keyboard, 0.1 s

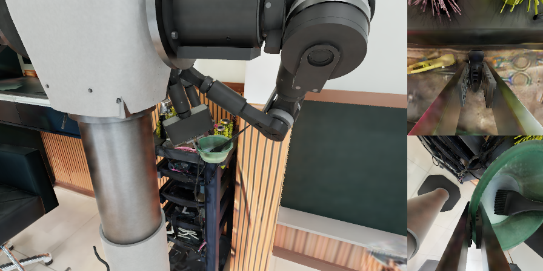R -20 357 702, 27 95 18, 90 -32 29, 4. L 24 445 1003, 36 92 -14, -38 0 -93, 17. Camera 462, 0 40 92, 100 1 0

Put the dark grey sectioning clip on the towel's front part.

R> x4 L> a2 r4 x17
